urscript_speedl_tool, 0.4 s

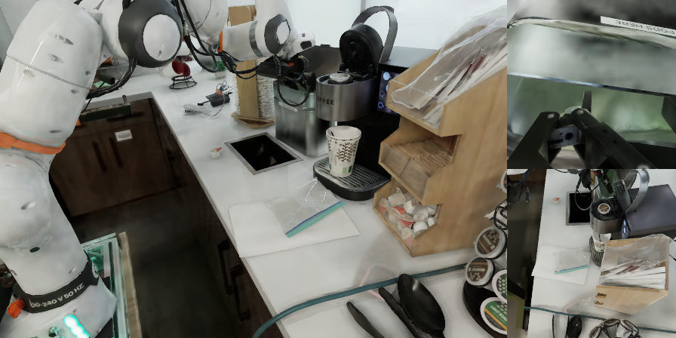R 149 306 1015, 34 90 26, -61 0 80, 66. Camera 486, -4 49 87, 100 9 0

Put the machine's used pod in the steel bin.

speedl(in_tool([-0.009, -0.002, -0.074, 0.01, 0.01, -0.03]), a=5)
rq_move(55)
